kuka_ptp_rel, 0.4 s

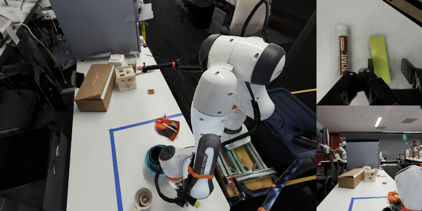R joints 16 23 19 -146 48 157 36, 295 286 28, -29 32 -90, 74 68 1, 45. Camera 469 434 899, -11 -66 -74, -99 17 0

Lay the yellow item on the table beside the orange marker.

PTP_REL {A1 1.57, A2 -15.97, A3 -3.31, A4 -7.25, A5 -11.88, A6 -4.71, A7 11.72}
GRIP(84.8)
